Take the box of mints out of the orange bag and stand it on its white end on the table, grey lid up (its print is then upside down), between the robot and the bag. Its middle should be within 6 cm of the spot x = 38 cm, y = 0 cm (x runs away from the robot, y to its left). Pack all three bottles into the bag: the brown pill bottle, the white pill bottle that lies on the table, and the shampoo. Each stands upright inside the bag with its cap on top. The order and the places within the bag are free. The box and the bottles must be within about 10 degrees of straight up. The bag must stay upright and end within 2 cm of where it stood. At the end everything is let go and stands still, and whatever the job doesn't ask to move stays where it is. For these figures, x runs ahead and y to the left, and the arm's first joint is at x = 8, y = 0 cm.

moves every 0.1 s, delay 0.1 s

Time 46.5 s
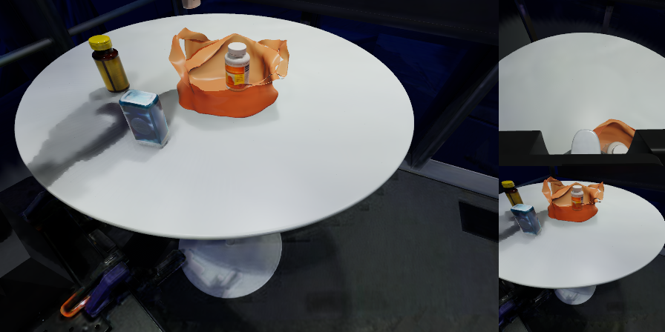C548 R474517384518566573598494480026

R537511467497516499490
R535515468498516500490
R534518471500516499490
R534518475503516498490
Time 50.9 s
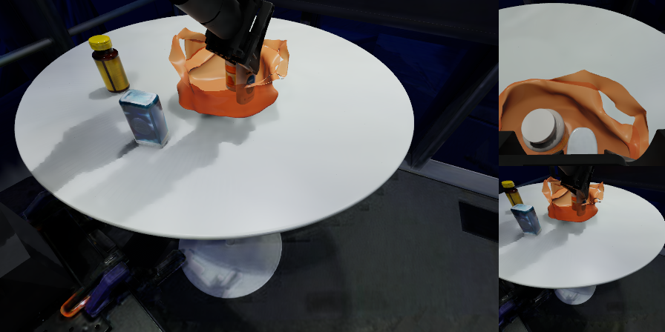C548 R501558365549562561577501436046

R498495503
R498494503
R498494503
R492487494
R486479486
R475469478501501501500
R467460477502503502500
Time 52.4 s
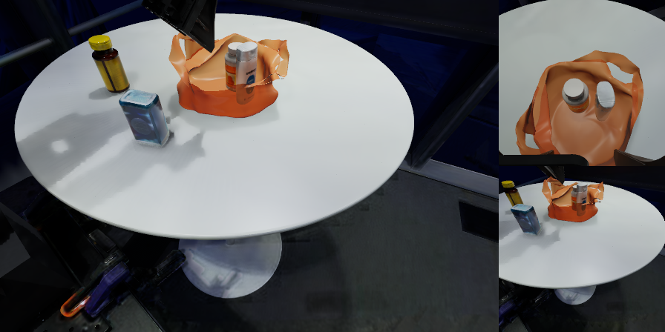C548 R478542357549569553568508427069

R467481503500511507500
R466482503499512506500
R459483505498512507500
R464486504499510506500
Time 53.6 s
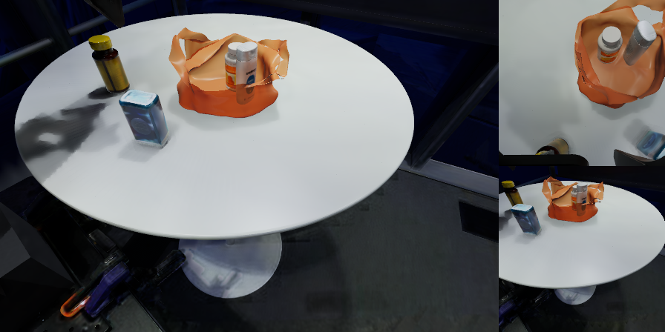C548 R443537364544583535552508415069

R467507504494507504500
R467509504494507503500
R464510507494506503500
R467510507495505503500
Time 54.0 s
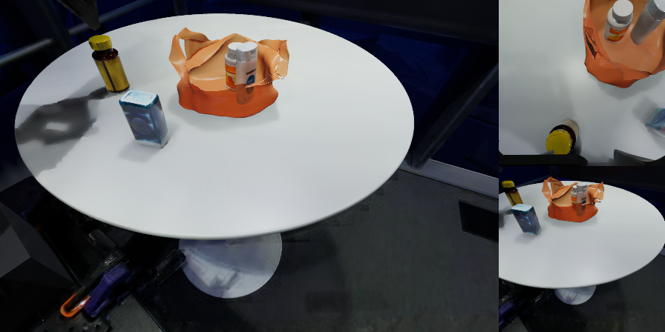C548 R431539366542587528549504413069

R475509505497505502500
R483509504498505501500
R485508505499504501500
R486507507
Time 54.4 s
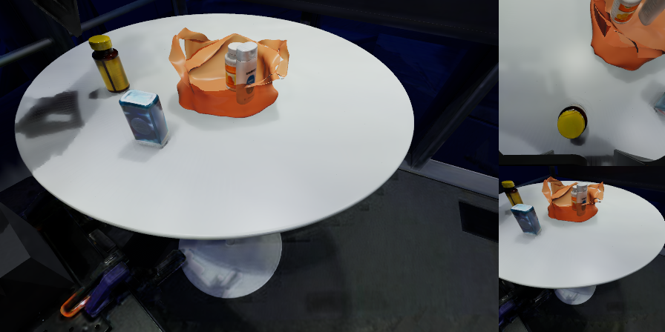C548 R423543367540589522548500412069

R487506508
R490503507
R493504507
R495506508
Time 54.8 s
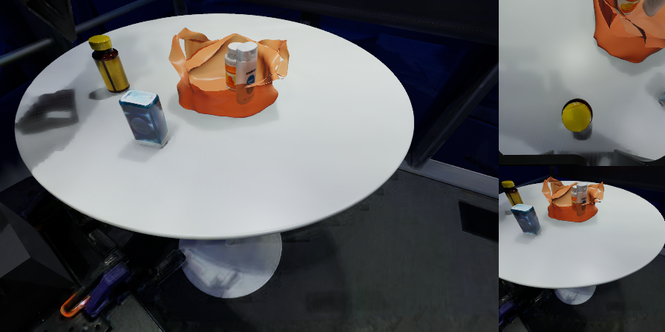C548 R420545368540589521547499412069

R496508508
R496509509
R496508508
R496506507
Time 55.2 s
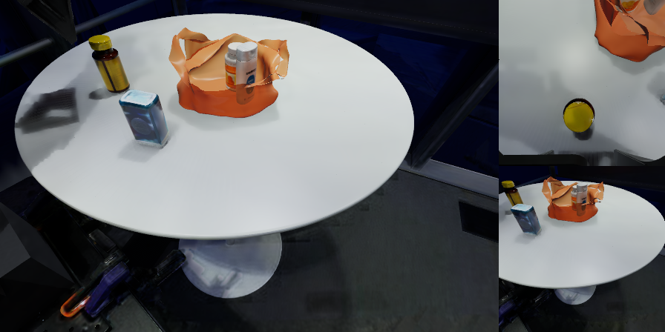C548 R419546369540589520546499411069

R497505505
R497505504
R497506504
R497505504
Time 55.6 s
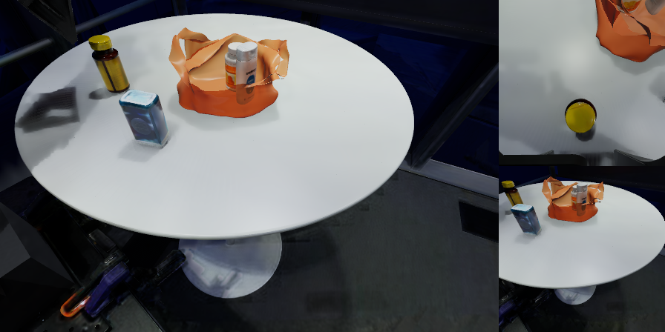C548 R419546369540589521546500411069

R497505503
R498504502
R500502501
hold
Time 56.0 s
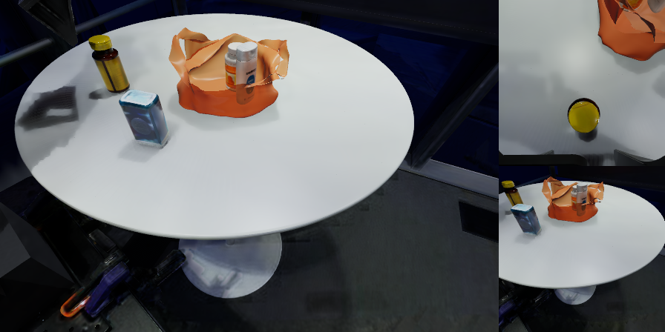C548 R418548370540589521546501411069

hold
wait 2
R508512504498501502500
R516524508497502503500
R520532511497503505500
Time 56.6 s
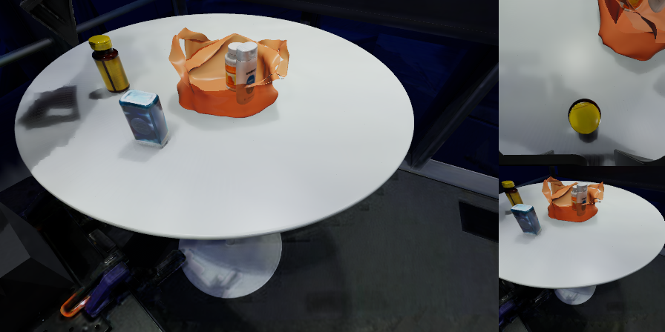C548 R419549371541589521545500411069

R522534511498502504500
R521531511500500503500
R514522511502497503500
R510516511503497502500
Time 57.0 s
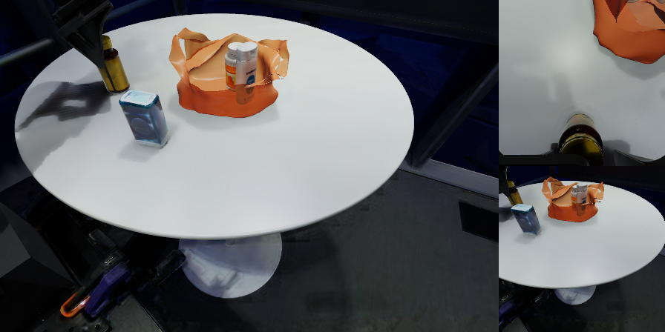C548 R426560373540590515541497409069

R506507509503497502500
R503502507502497502500
R501501504501498502500
R501501501500498502500
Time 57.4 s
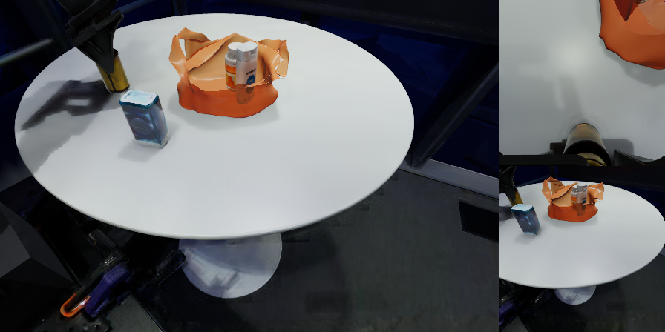C548 R427563375539590518542500409069

hold
hold
hold
hold
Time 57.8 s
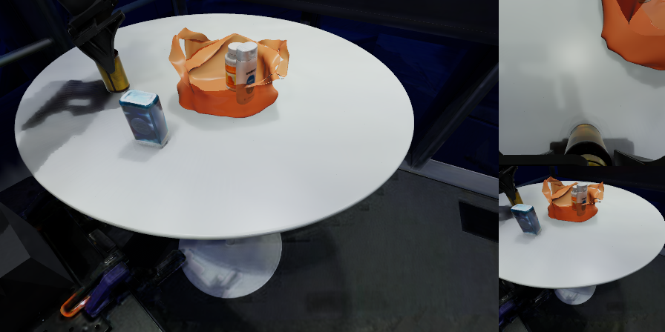C548 R427563375538590518543500410069

R500500500500499501462
R500500500500500501462
R500500500500500500476
R500500500500500500486
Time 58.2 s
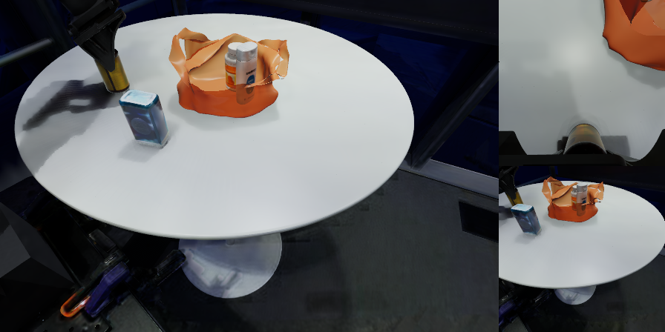C548 R427563375537591519544501410047

R500500500500500500486
R500500500500500500486
R501482499
R501464498
R510443495501501496490
R519428494503502491490
R517442491502502492490
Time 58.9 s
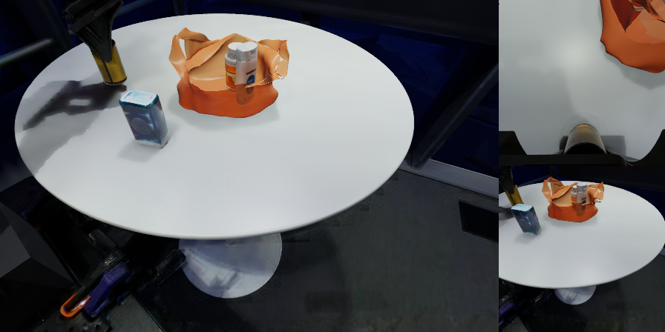C548 R428557376537591518544500410047

R513458488501501493490
R507474489500501495490
R504483492500500496490
R504483495501500496490
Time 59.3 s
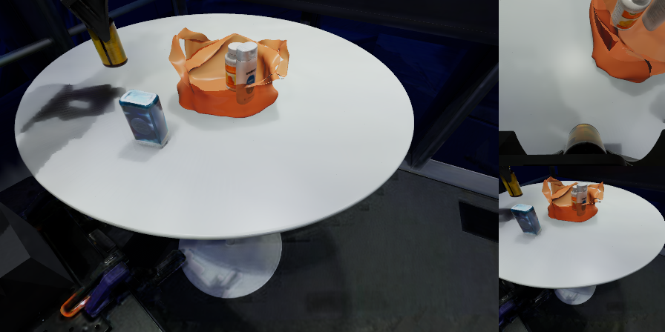C548 R431548374541590517543498410047

R504482498503500496490
R503483499503501497490
R502484501504501498490
R501489502503500498490
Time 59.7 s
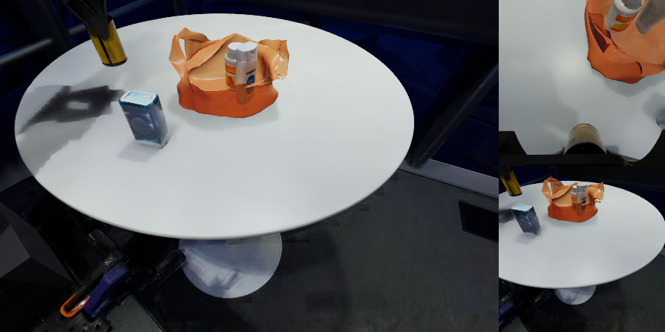C548 R432546373543589517543497410047

R500496501
hold
R500503501
R500503501
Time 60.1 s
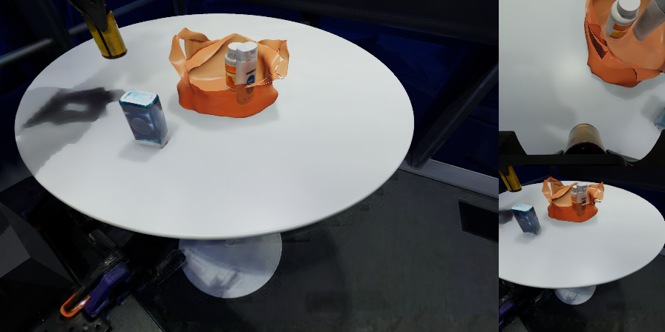C548 R433543373544588519542499409047

R499503501
R499503501
R500503501
R500503500
R500503500
R499503501
R499503501
R514487496
R529470491
R544457485501502497490
R553454479501504494490
R547466475499504494490
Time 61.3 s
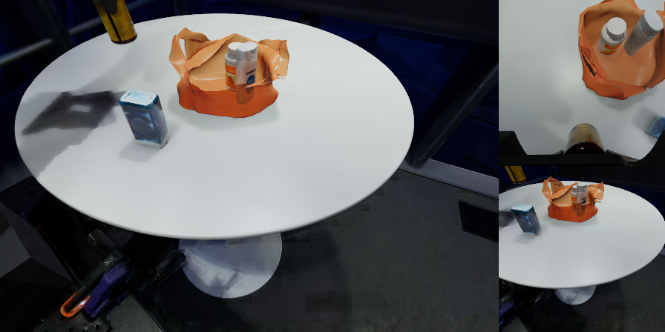C548 R443534373546586521540501408047

R540472475498503494490
R537474478500503495490
R525478484501501496490
R529484486501502497490
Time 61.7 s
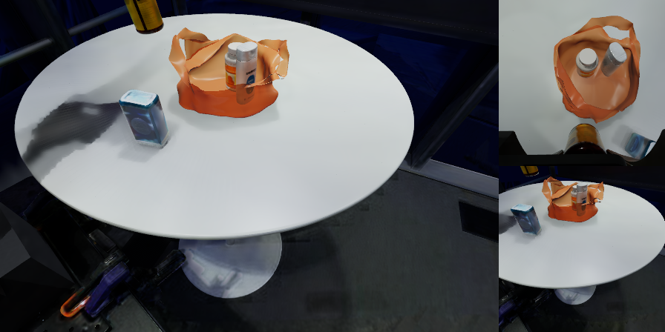C548 R457528367551584517534498406047

R532489487501502498490
R540491488502503498490
R531494493
R529506499502502501490
